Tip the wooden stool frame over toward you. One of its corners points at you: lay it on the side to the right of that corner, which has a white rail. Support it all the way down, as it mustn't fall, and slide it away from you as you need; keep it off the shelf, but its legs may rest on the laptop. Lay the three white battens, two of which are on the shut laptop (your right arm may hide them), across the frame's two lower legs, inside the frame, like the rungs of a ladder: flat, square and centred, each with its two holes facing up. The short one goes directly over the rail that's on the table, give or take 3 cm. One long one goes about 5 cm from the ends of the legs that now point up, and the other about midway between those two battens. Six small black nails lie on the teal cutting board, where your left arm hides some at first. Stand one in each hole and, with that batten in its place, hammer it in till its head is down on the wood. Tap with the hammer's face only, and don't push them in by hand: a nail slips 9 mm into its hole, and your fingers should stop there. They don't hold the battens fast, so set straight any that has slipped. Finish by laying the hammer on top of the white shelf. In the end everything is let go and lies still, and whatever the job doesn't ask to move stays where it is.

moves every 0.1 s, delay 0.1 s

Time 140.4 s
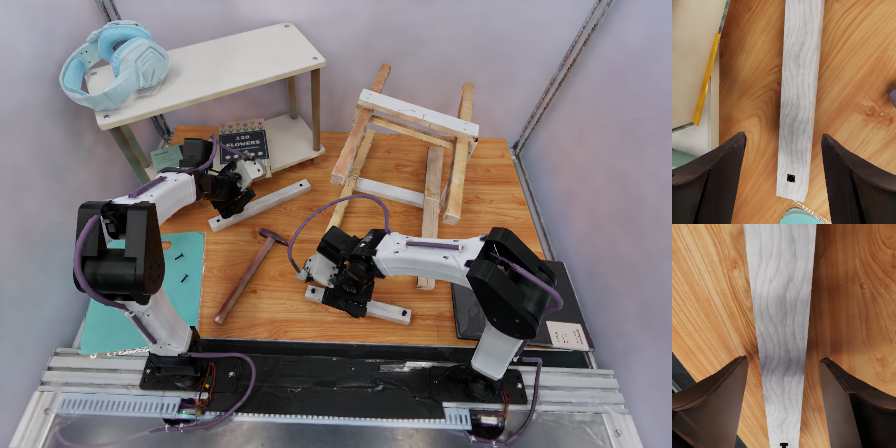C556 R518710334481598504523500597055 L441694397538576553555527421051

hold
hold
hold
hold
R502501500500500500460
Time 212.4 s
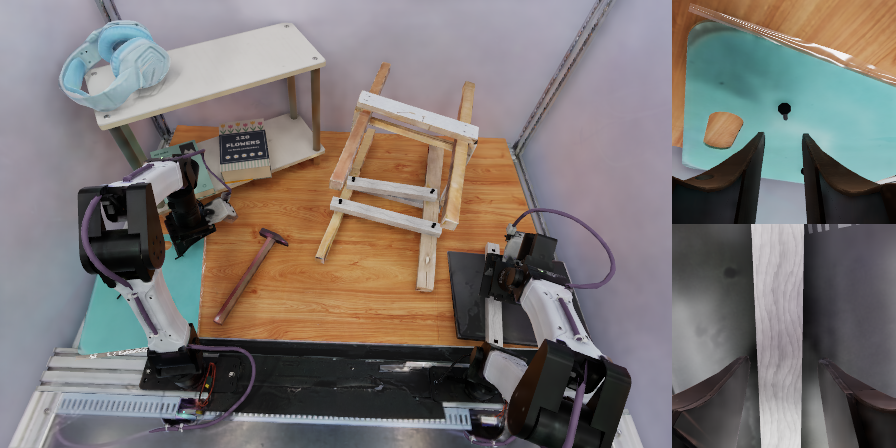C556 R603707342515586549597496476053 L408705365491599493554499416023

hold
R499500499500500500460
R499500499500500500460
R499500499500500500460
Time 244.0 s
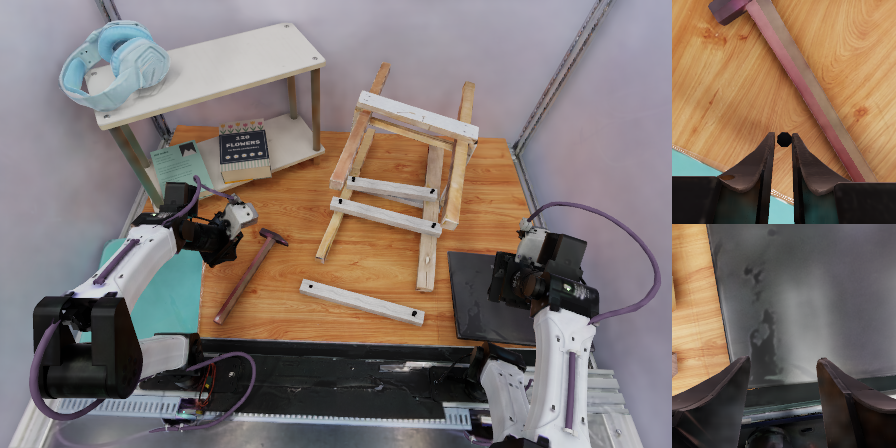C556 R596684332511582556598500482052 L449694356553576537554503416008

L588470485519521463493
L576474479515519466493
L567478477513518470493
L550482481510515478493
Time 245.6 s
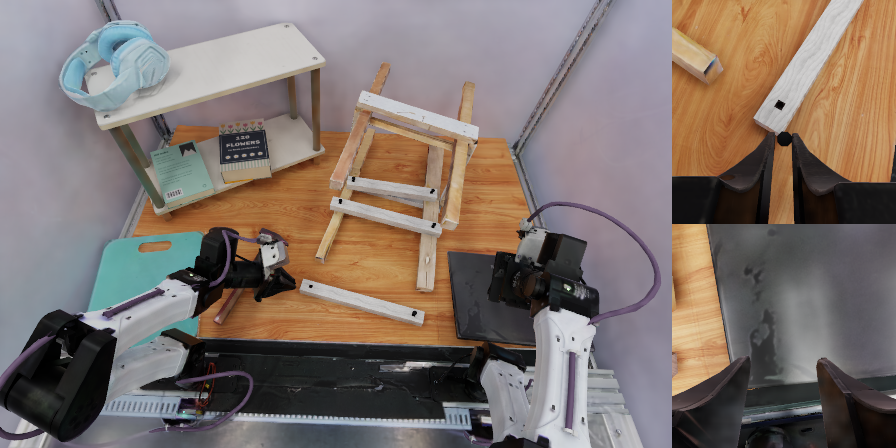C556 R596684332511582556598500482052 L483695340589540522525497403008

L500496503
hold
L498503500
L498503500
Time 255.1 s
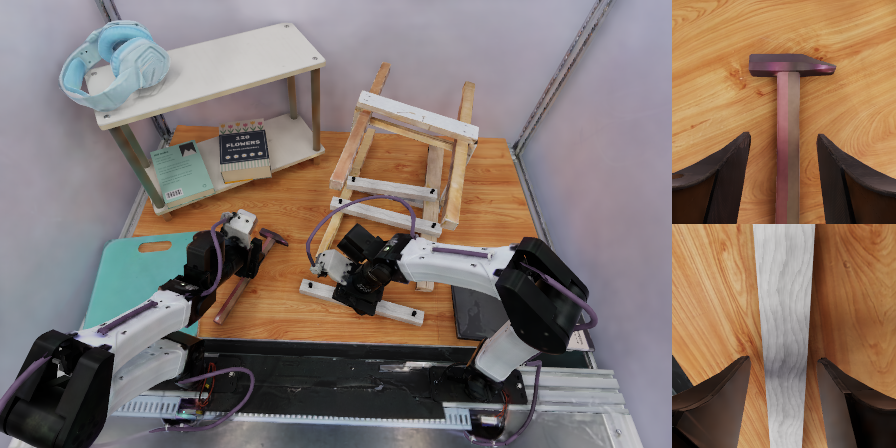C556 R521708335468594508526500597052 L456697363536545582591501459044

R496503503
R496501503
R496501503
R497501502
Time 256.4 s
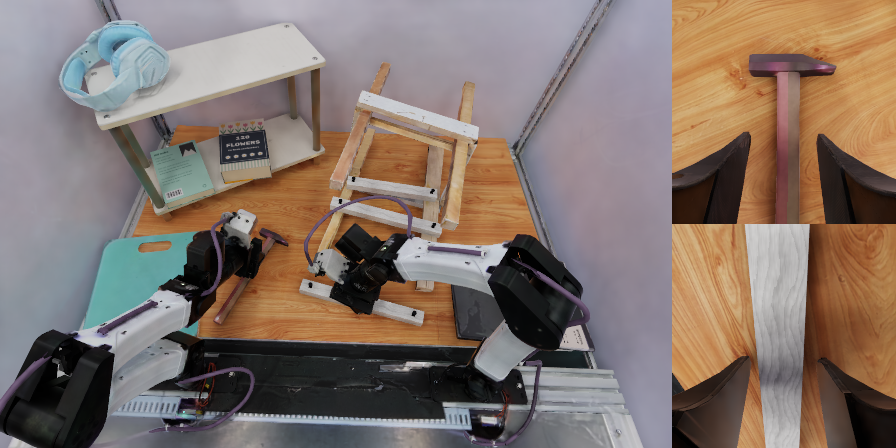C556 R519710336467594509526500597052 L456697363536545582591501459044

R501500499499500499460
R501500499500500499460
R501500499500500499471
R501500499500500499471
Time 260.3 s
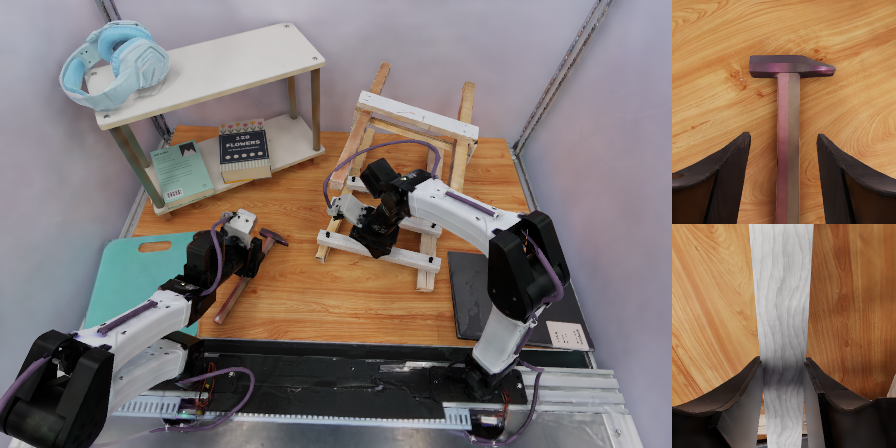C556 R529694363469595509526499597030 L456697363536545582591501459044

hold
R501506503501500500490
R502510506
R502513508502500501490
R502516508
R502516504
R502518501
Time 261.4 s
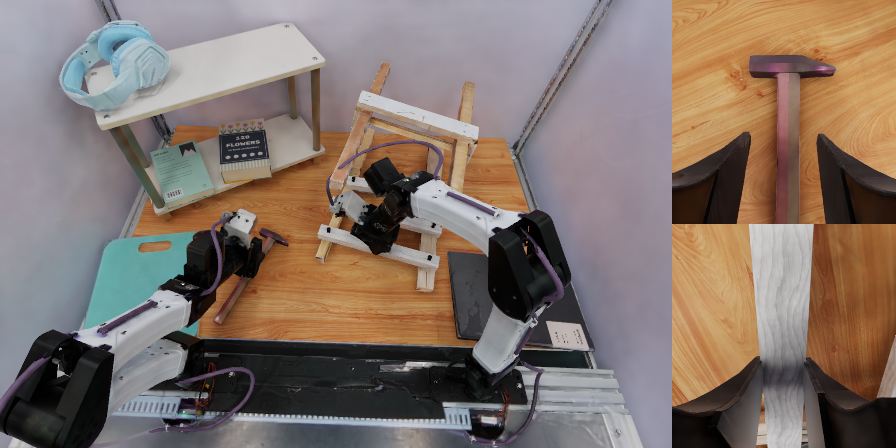C556 R529695366467593513527496596030 L456697363536545582591501459044

R502521498
R501518498
R501517497498499498490
R502518496497499498490
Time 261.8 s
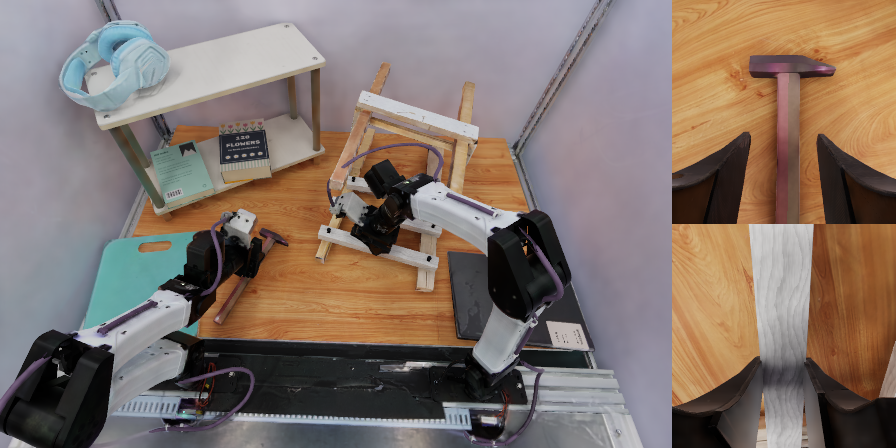C556 R529697366466593514528495596030 L456697363536545582591501459044

R502517496497499498490
R501513497497499498490
R500506499
hold
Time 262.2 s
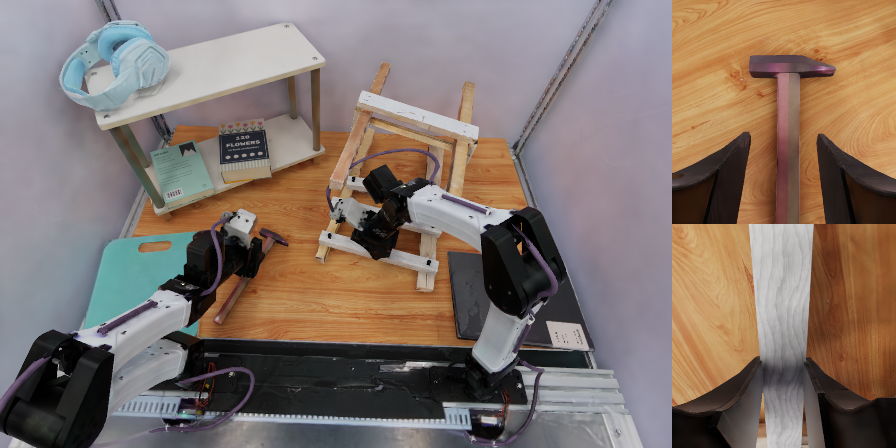C556 R530701366468594512527497596030 L456697363536545582591501459044

hold
hold
R500499500500500500531 L502510502496500501500
R500499500500500500531 L503520504492500502500
R500490500500500500529 L503528504489500503500
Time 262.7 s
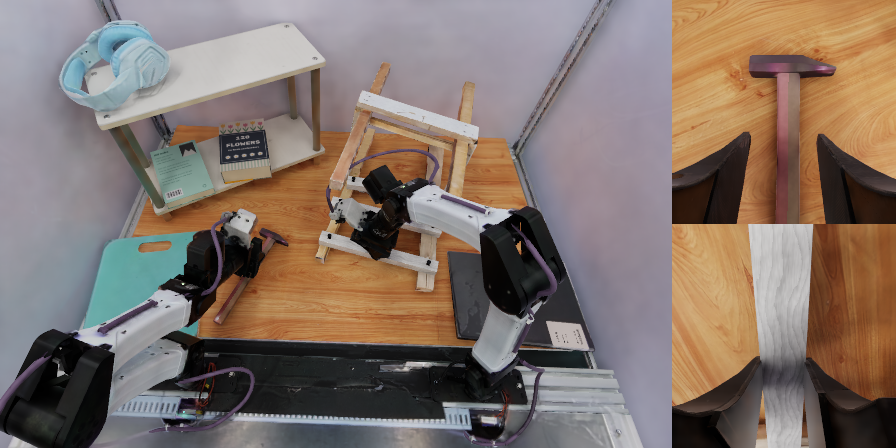C556 R530701366468594512527497596044 L456698363536546581591501459044

R499482500 L503529503489500503500
R499473500 L503524502491499503500
R500468499 L503520503492499502500
R503473485499503499500 L502513503495499501500
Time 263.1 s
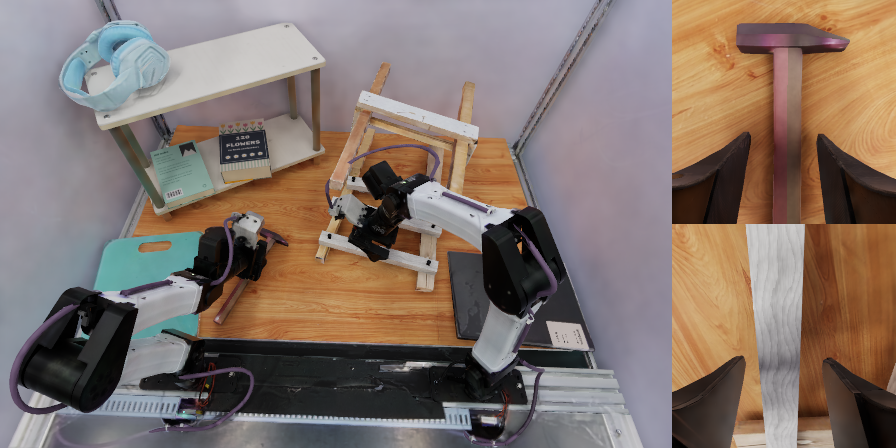C556 R529698367467594512527497596060 L456707363533558574591500460044

R505480472499505499500 L502507501
R506482452499507498500 L502503500
R506484437500507497500 L502502500
R506484439505509501500 L502502500
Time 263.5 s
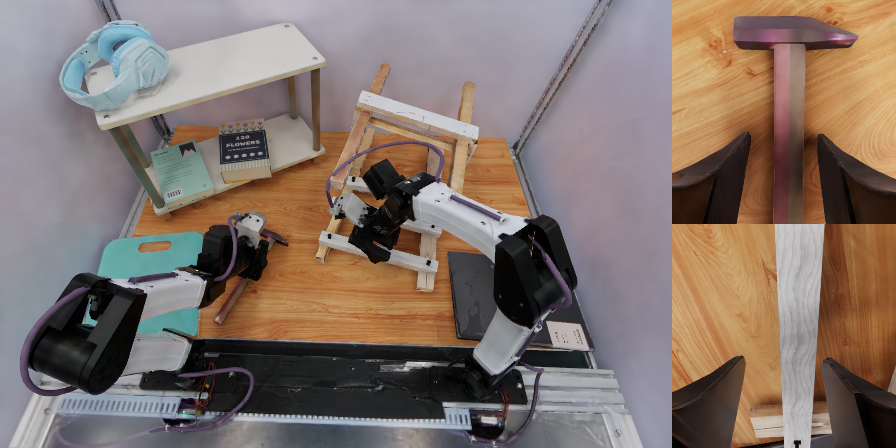C556 R528693360467593513528497596060 L456709364532561573592500460044

R508484448509510506500 L501503499
R516485465514514512500 L501503499
R519484479518516517500 L501503499
R525486489520518520500 L501502499
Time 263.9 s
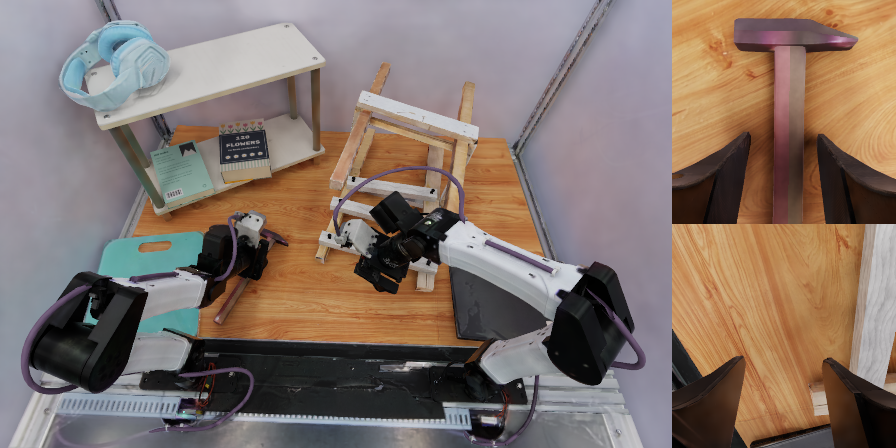C556 R532689342462590520533493594060 L456709364532560573592499460044

R530488494520519522500 L501501499
R538494498519521521500
R546499500518524519500
R548502500516526517494
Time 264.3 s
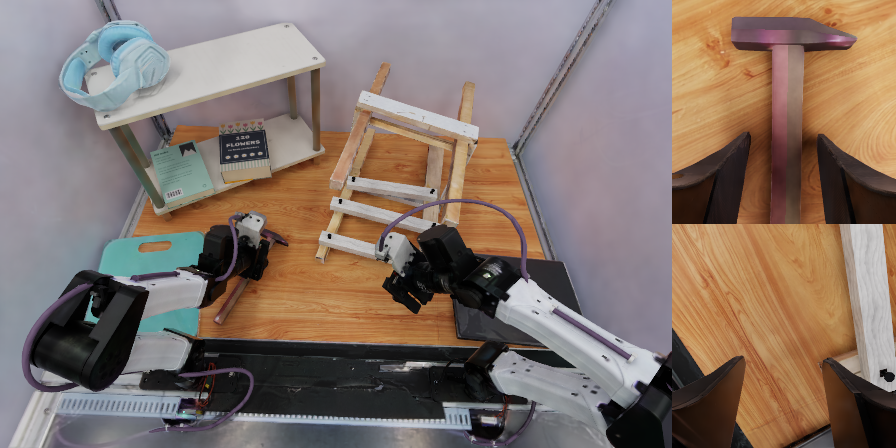C556 R543687336449575543550484585060 L457710364532561573592499460044

R547503498514527516494
R547505496510529514500
R549509492506530513500
R550510490501531510500
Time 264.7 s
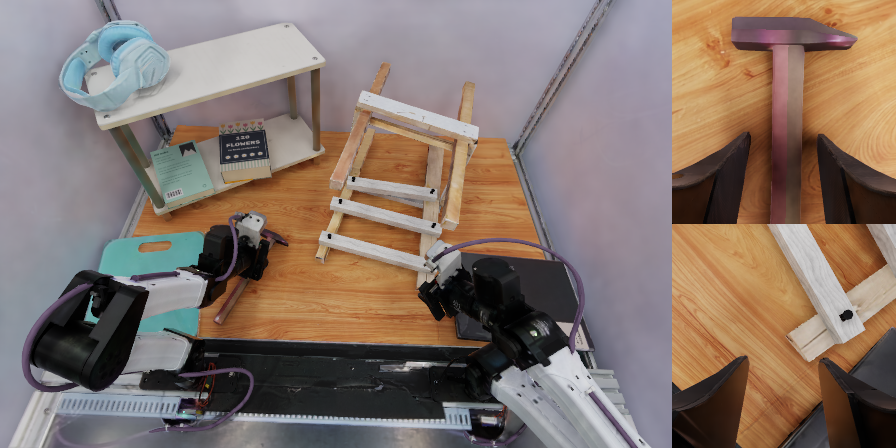C556 R558685336453554570574481564054 L457710364532561573592499461044

R549509489499530508500
R547507490493531506500
R547507490489533505500
R542504489483532507500
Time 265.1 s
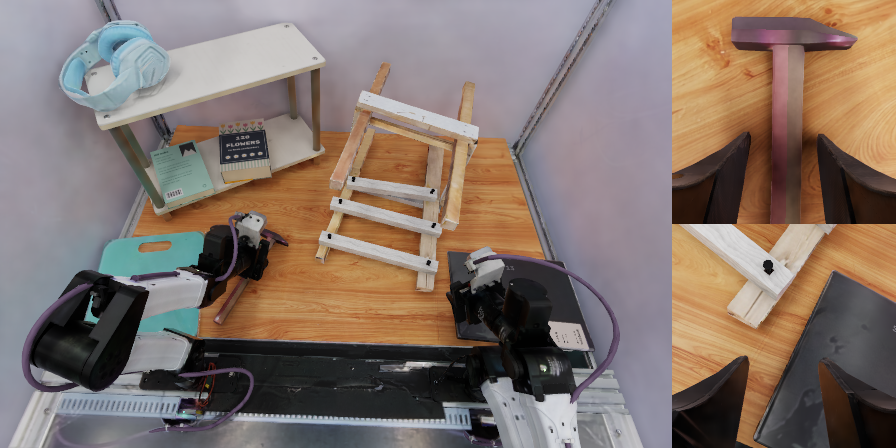C556 R575686335478549584593486532054 L457710364532561573592499461044

R537497490481531509500
R533496490476530509500
R532498490473529508500
R528497492476524506500
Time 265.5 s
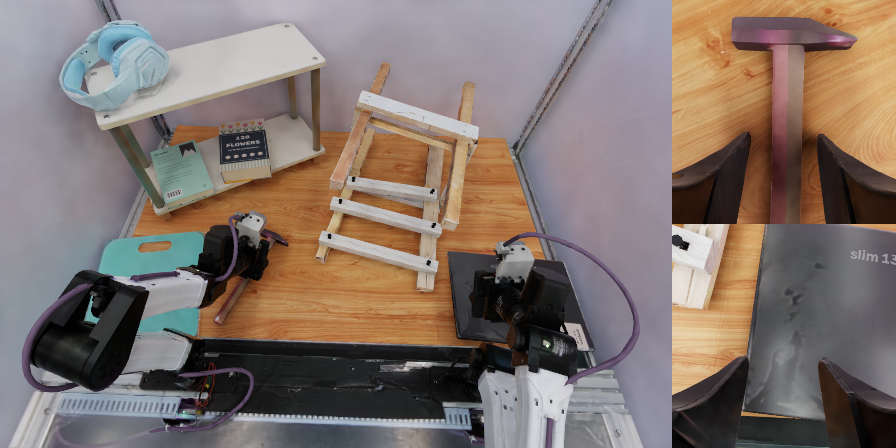C556 R588686332500566575600496503054 L457710364532561573592499461044

R527495494479522504500
R522494498486516502500
R515491502492510500500
R510493501496507499500
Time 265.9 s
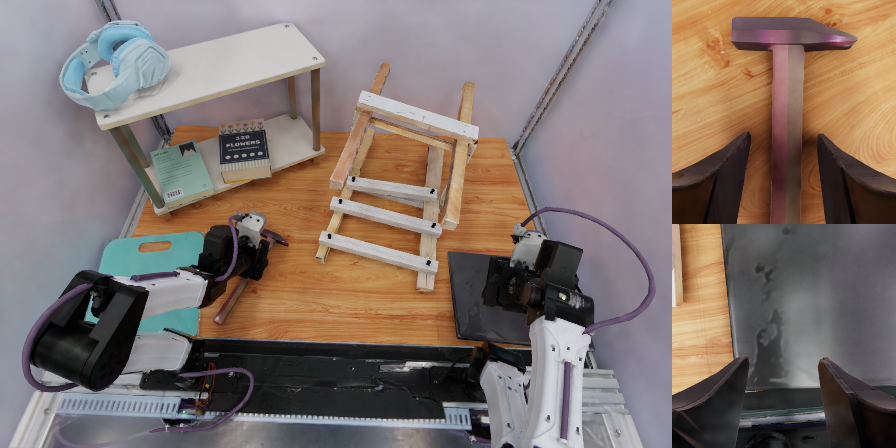C556 R594686332507581558599501487054 L457710364532561573592499461044

R507494499498505499500
R505495498499505499500
R505496498500504499500
R504497498500504499500
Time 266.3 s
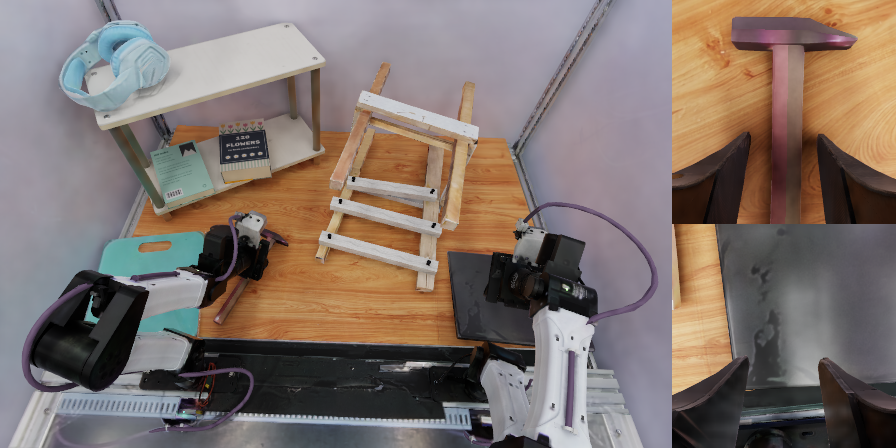C556 R595685332507582557599501485054 L457710364532561573592499461044

R504497498500504499500
R504497499500503499500
R503497499
R502498500
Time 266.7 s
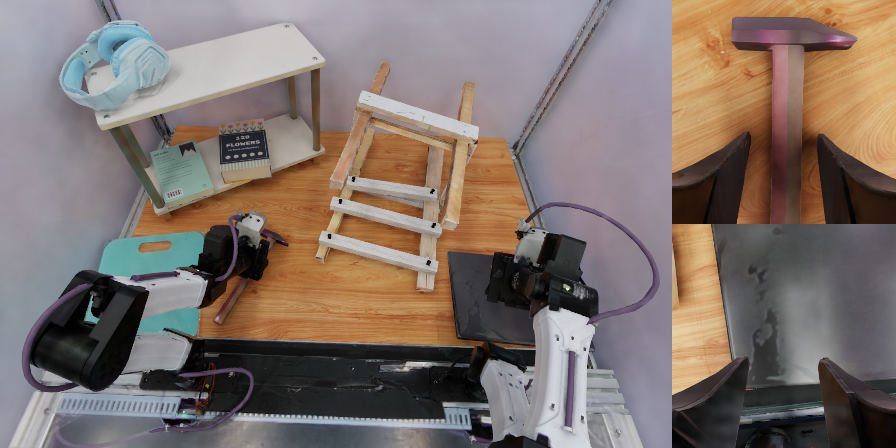C556 R595684332509582556599501483054 L457710364532561573592499461044

hold
hold
hold
hold
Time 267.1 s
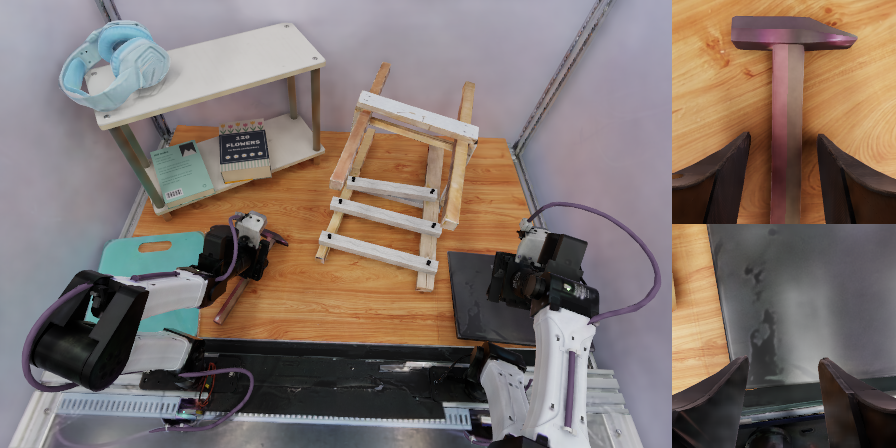C556 R596684332510582556598500482054 L457710364532561573592499461044

R501504496496494495500 L500500500500500501460
R502508492491489490500 L500500500500500501460
R499514489487481486500 L500500500500500500469
R494518488483474484500 L499500500500500500480
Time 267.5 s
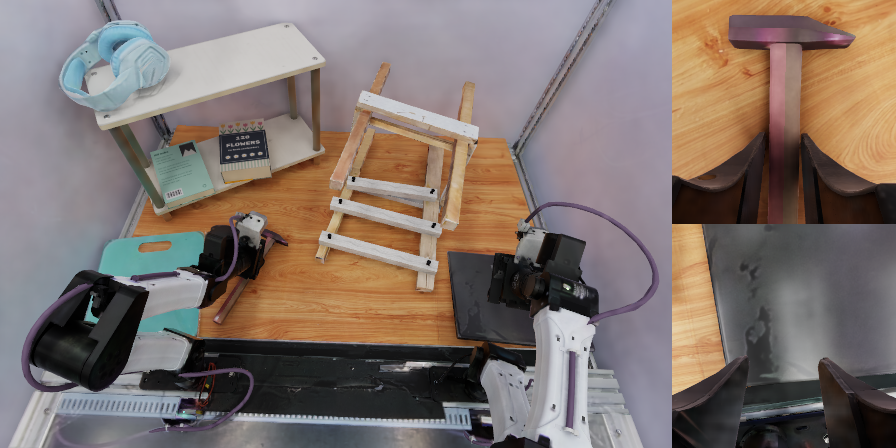C556 R596685331512583554599496485054 L457710364532561573592499460021

R491522489482469483504 L499500500500500500479
R489524489481466483500 L499500500500500500479
R488525490482464483505
R488525490483463483500
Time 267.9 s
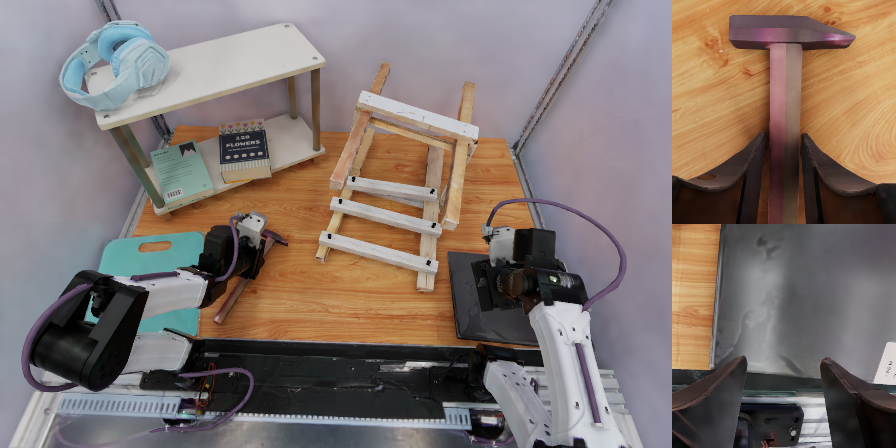C556 R592687330509587548598483513057 L457710364532561573592499460022

R487523492484463483500
R487520494486462482500
R485516497488462482500
R485514498489461483500
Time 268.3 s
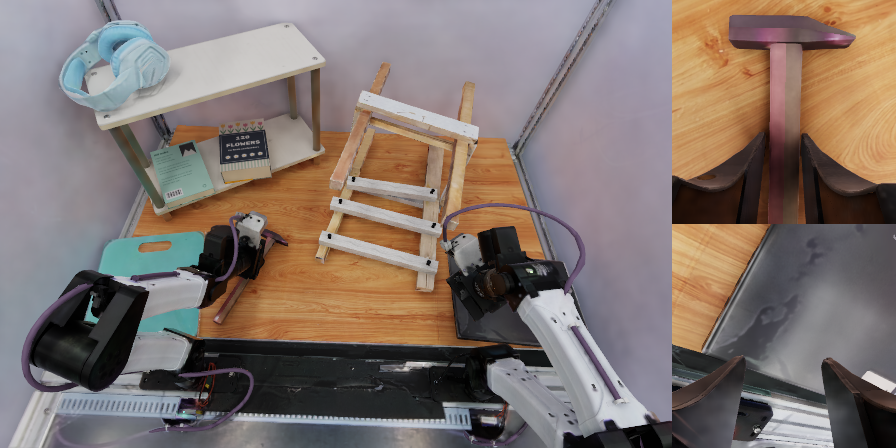C556 R585692330506592538579472555059 L457710364532561573592499460022

R483510503492461483500
R480507507494461483500
R473502516497460483500
R467496525501460485500
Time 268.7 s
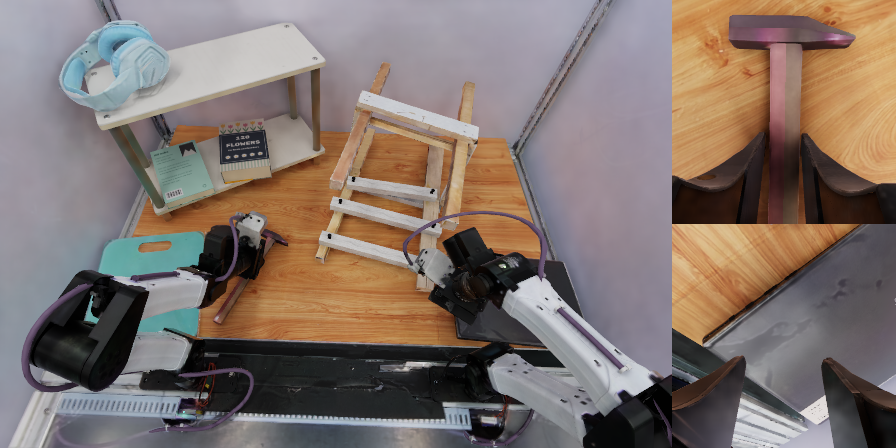C556 R578694331506594533547469583059 L457710364532561573592499460022

R457488540505461487500
R449482550508461488500
R442479562511467493500
R438479570512473497500
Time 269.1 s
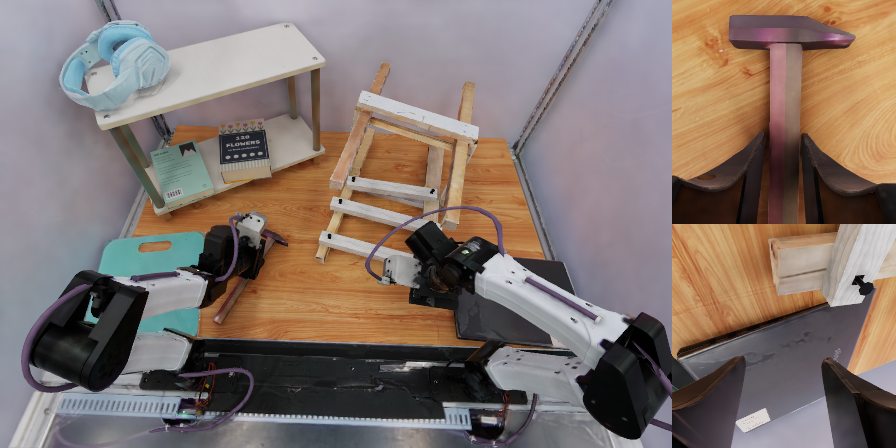C556 R565692341505594534508465593059 L457710364532561573592499460022

R446480579514483502500
R452480584515490505500
R462482589515496510500
R468484592515499514500
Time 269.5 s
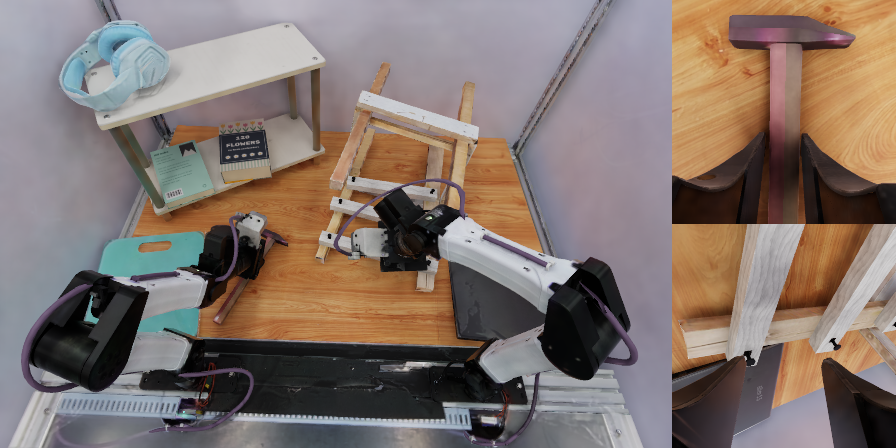C556 R548686364497589545494455589059 L457710364532561573592499460022

R475490593514501517500
R478495592513501519500
R483500582511501517500
R488504573510501515500
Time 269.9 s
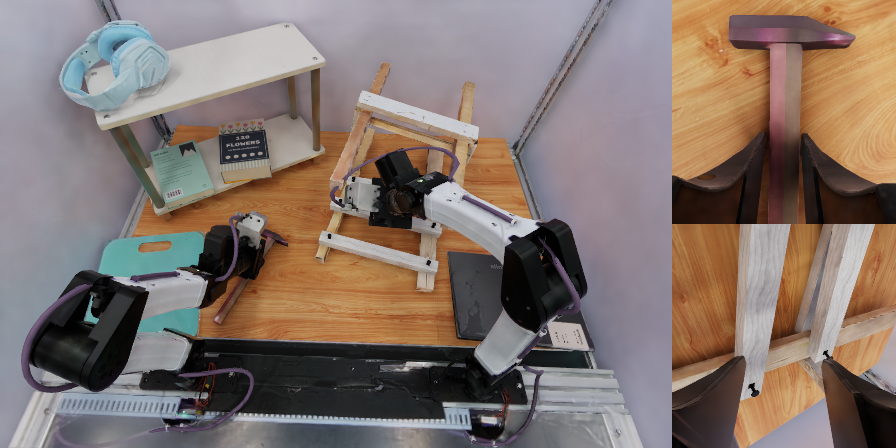C556 R544684391489583555507445583059 L457710364532561573592499460022

R493506552507500509500
R497507537505500505500
R497504521503499503500
R496500512503498502500
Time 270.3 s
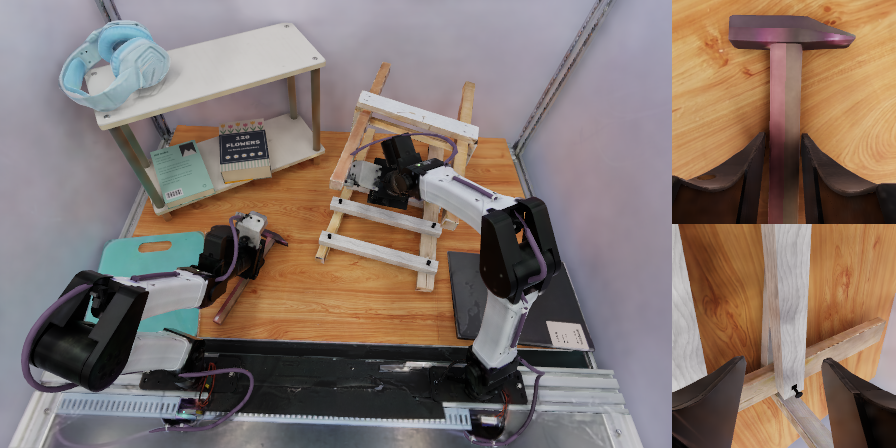C556 R544688407486579560515442580059 L457710364532561573592499460022

R495498507503498502500
R494498506503497502500
R495498506502497502500
R495499506502497502500
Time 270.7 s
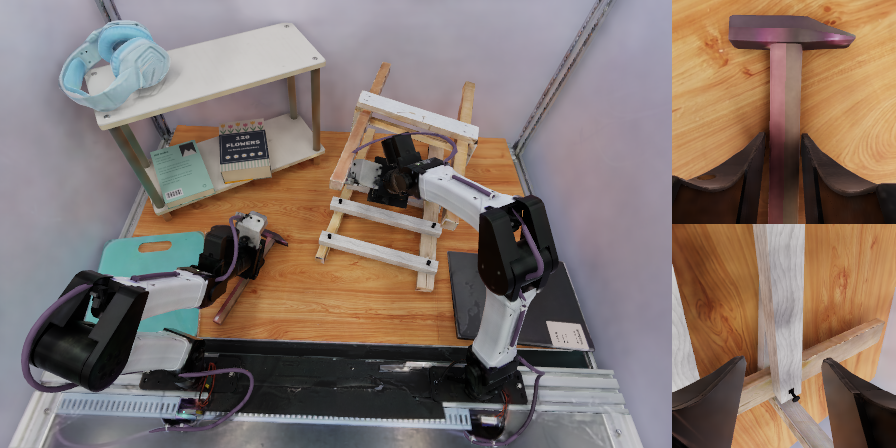C556 R544688408486579560515442580059 L457710364532561573592499460022

R496499505502498501500
R497500504
R498501502
hold
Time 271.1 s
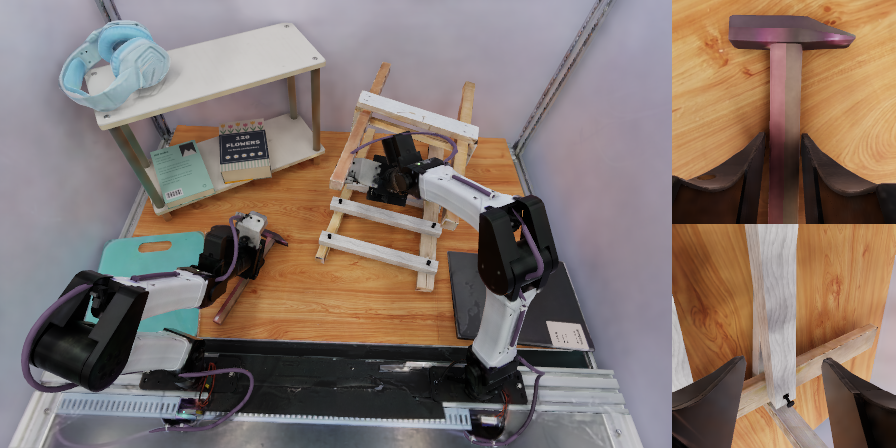C556 R543687409484577561515440579059 L457710364532561573592499460022

hold
hold
hold
R499511504
R499520509501499500500
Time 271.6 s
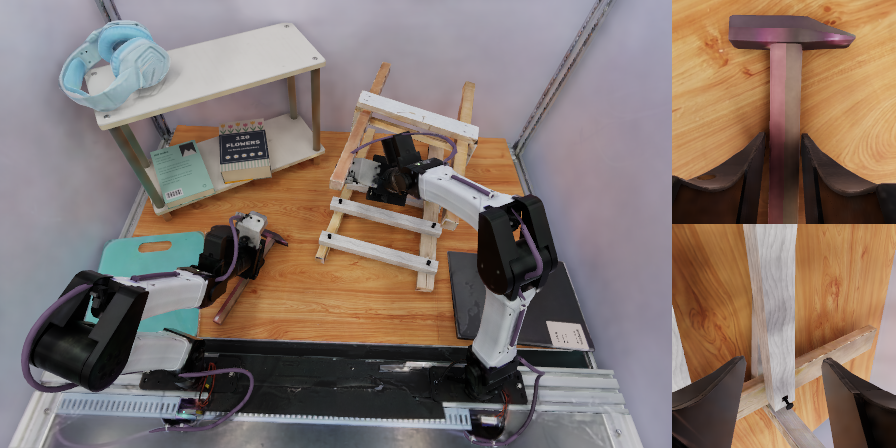C556 R543687409483577562514440579059 L457710364532561573592499460022

R499520509
R499521509500499499500
R500519506
R500520505498500499500
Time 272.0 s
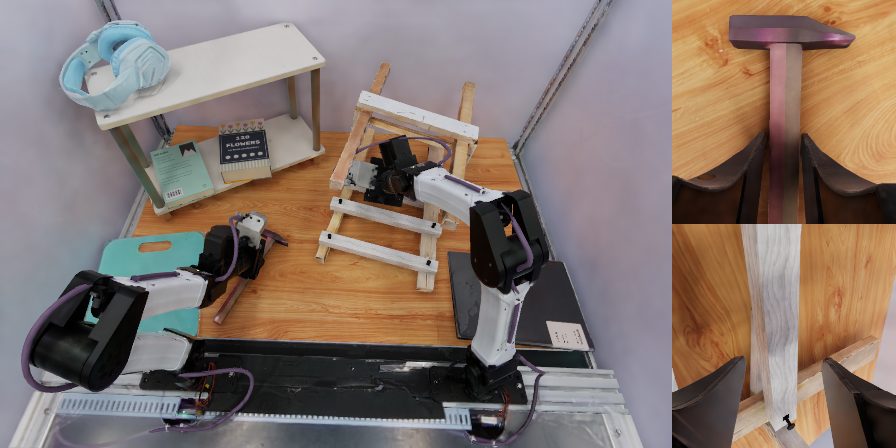C556 R542693413483577562513439578059 L457710364532561573592499460022

R501515504
R501512503
R501506504499500500500
R500504506
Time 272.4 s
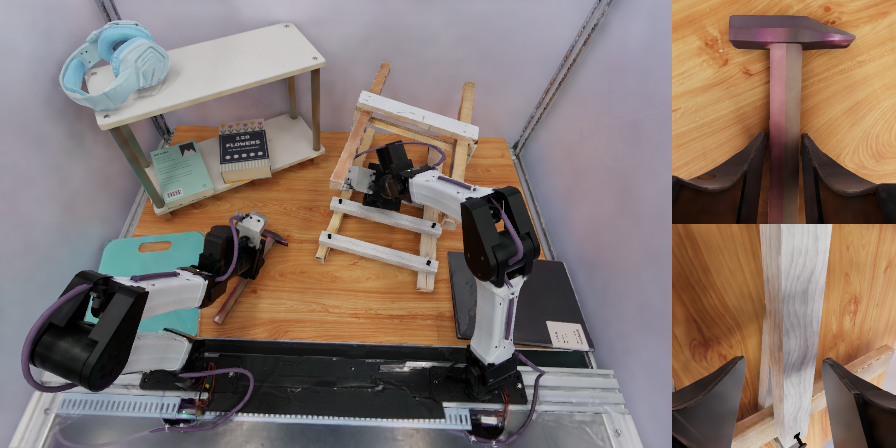C556 R542699413484578560513442580059 L457710364532561573592499460022

R500506506
R500507505499500499500
R500507505
R500503504
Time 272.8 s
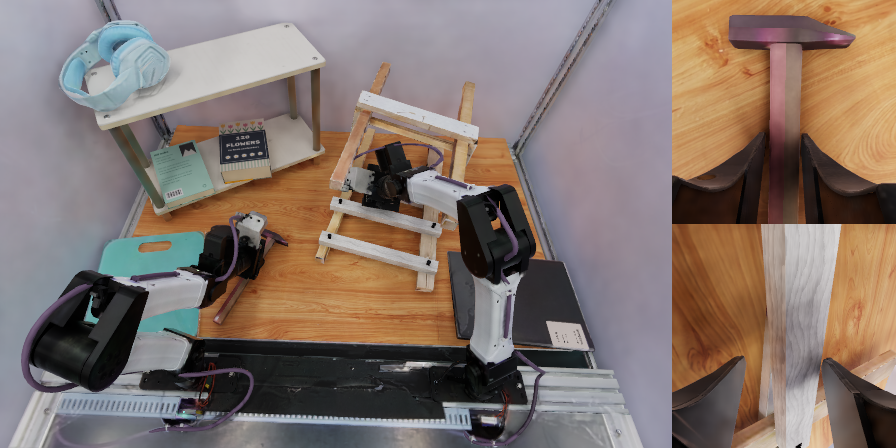C556 R541701414484579559512442581059 L457710364532561573592499460022

R501501502
R502498501
R502498501
R502498501
R502498501
R502498501
R501498501
R501498501
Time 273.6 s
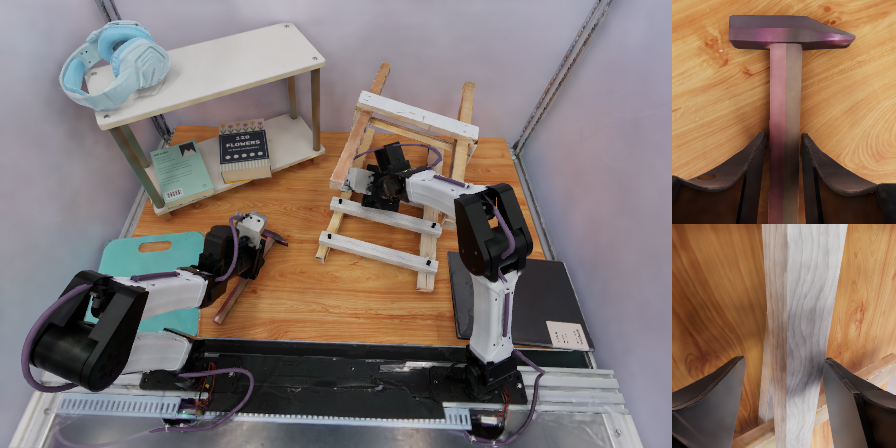C556 R541702415484579559512443581059 L457710364532561573592499460022

R500498501
hold
hold
hold
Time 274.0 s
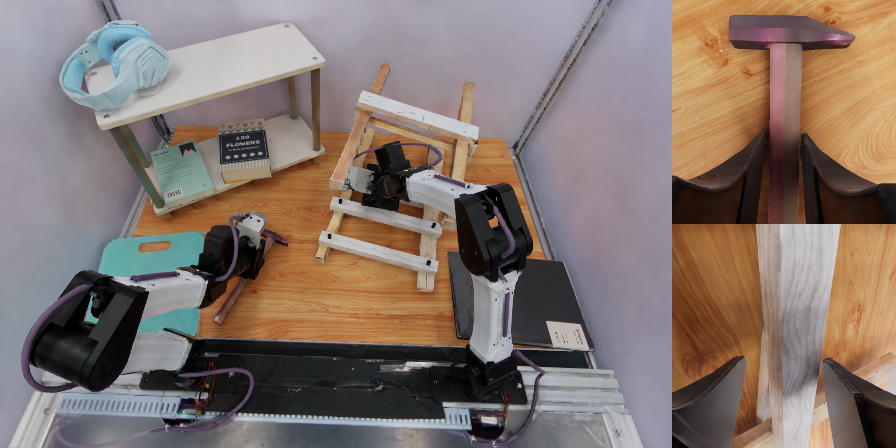C556 R541702415484579559512442581059 L457710364532561573592499460022

hold
hold
R500500499499500500460
R500500499499500500460
R500501499499500500460
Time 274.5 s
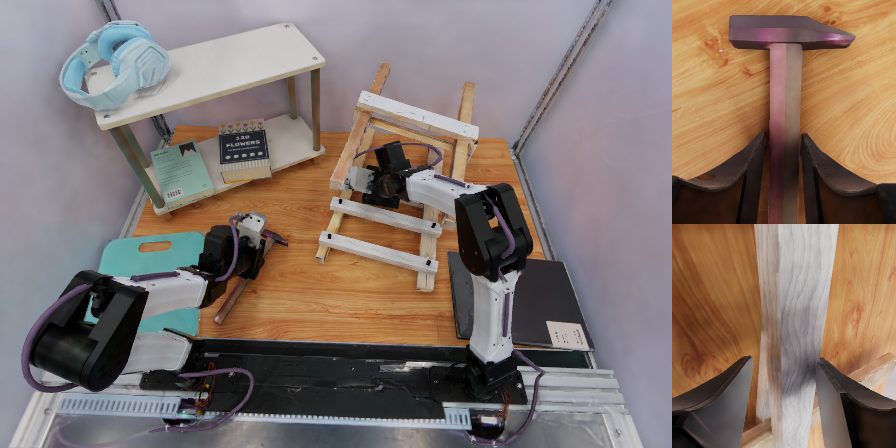C556 R541702416484579559512442581048 L457710364532561573592499460022

R501506494497500500464
R500504496499500500464
R500503497499500500464
R503502496
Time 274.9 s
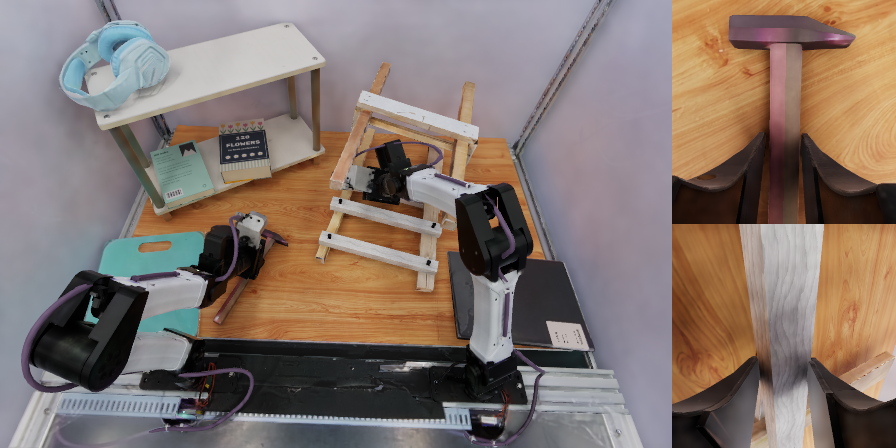C556 R541701416484579560512442580037 L457710364532561573592499460022

R507500496
R506500496
R507499496499502500490
R508498497500503500490
R509498498500505500490
R509498500501508500490
R508498501501509501490
R508498502501511501490
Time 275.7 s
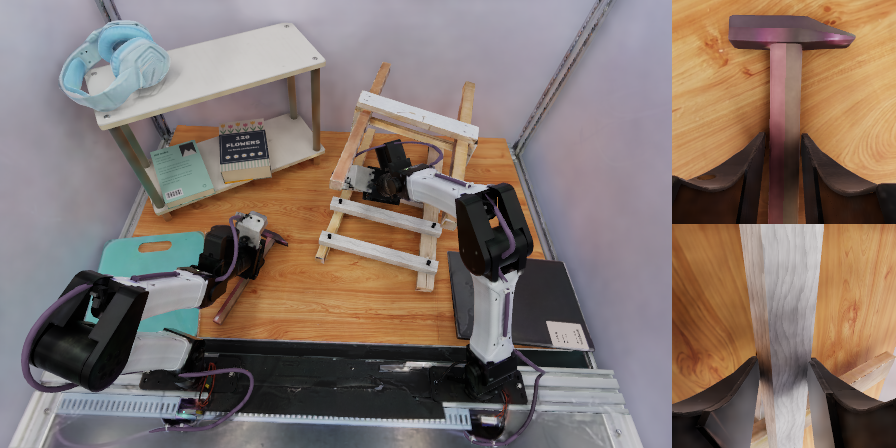C556 R542701416484579560513442580037 L457710364532561573592499460022

R507500503502510501490
R506502504502509501490
R504502504502507500490
R503502504501505500490
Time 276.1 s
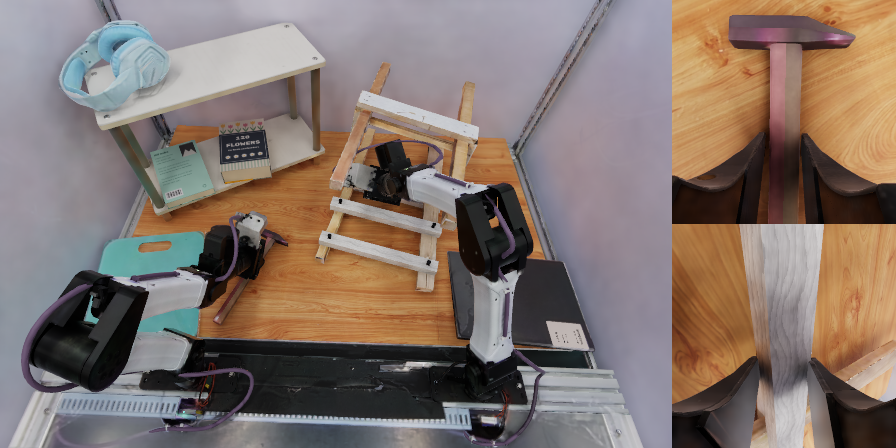C556 R543701416488578561518442579037 L457710364532561573592499460022

R502502504501504500490
R503502504501504500490
R502502503501504500490
R502502503501504500490
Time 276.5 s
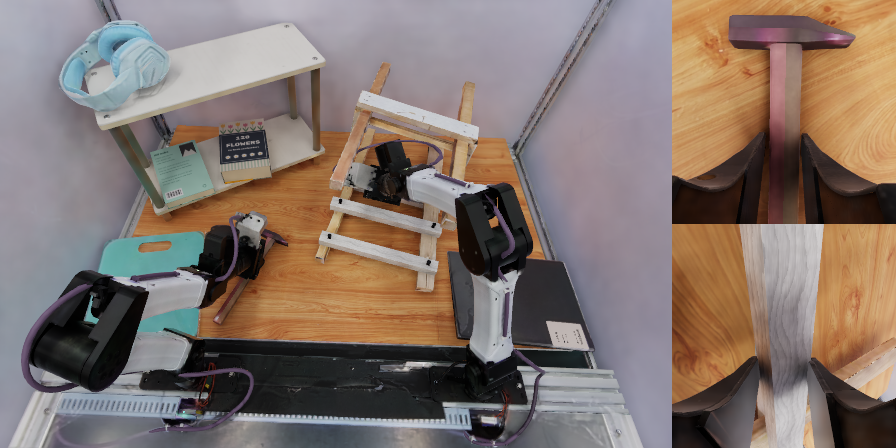C556 R543701416488578561519441579037 L457710364532561573592499460022

R501502503501503500490
R501502502
R501502501
hold
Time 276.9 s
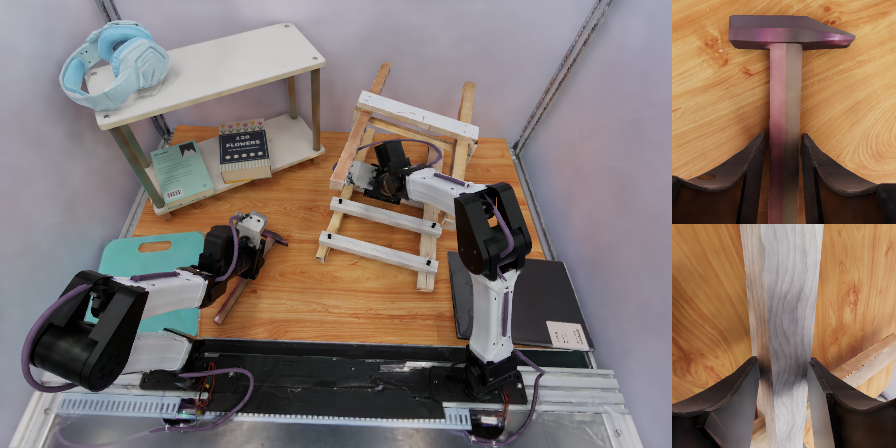C556 R544701417490578562521441578037 L457710364532561573592499460022

R500502500
hold
R500502499
hold
R500502499
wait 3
R499501500
R499501501
R498500502
R497500502
R497500502
R498500502
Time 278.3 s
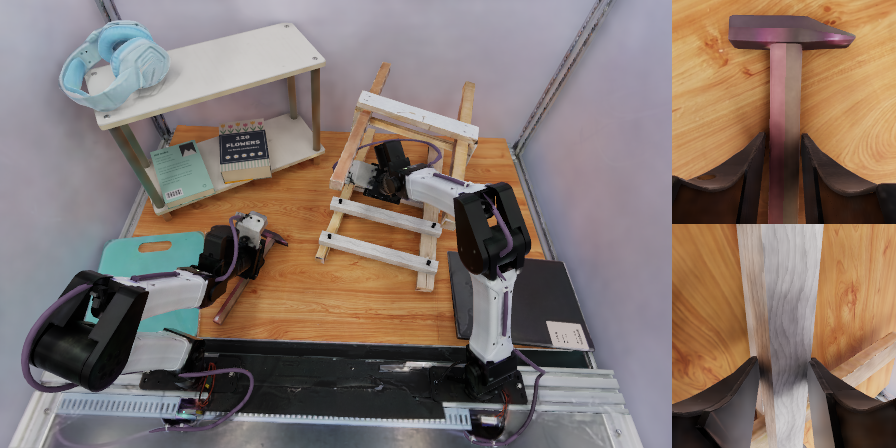C556 R544701418491577563522440577037 L457710364532561573592499460022

R499500501499500500524
R499500501499500500524
R499500500499499500523
R499494500
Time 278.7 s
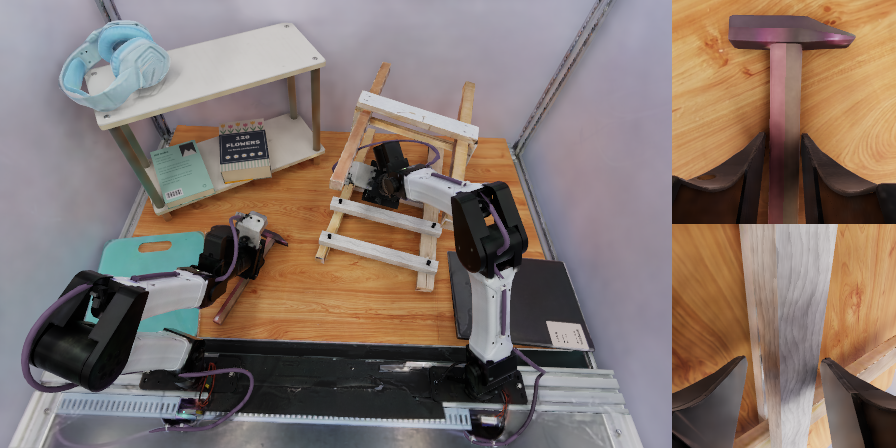C556 R544703418492579561522441578059 L457710364532561573592499460022

R498486501
R498486502
R498486502
R498481496
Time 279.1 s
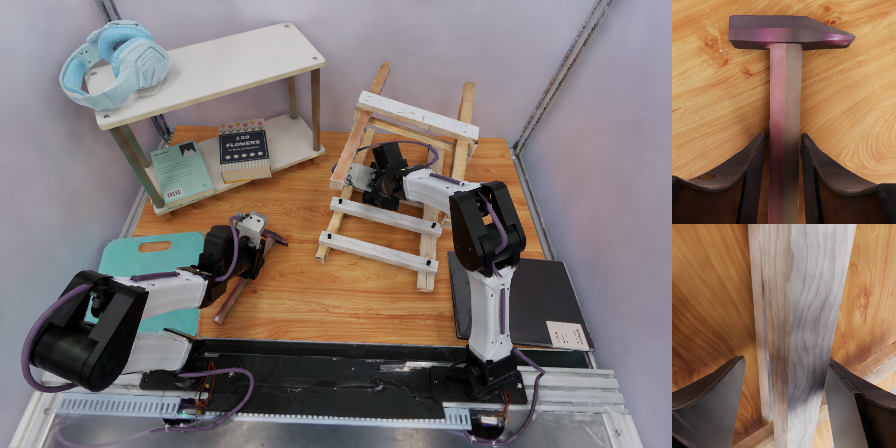C556 R544704418492579561521442579060 L457710364532561573592499460022

R497475490
R496470486
R495469482
R500477469498501497500
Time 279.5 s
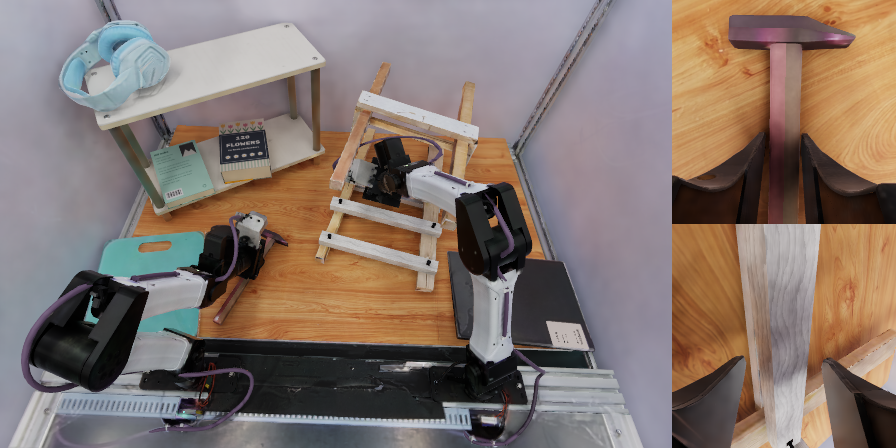C556 R544697417491578562522440577060 L457710364532561572592499460022

R508486457494503493500
R515490438492504490500
R518488426491505488500
R517489414490503488500
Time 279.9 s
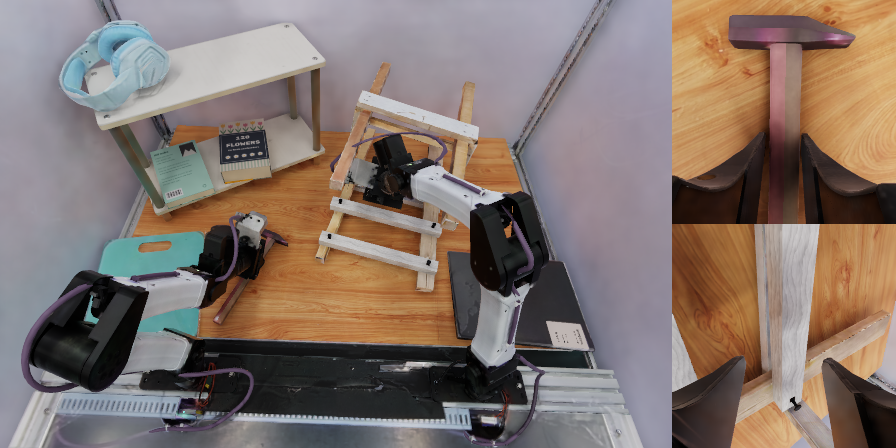C556 R544690406494579560520442579060 L457710364532561572592499460022

R516489410491501489500
R518501406489500490500
R521513404486499491500
R529523407485502491500
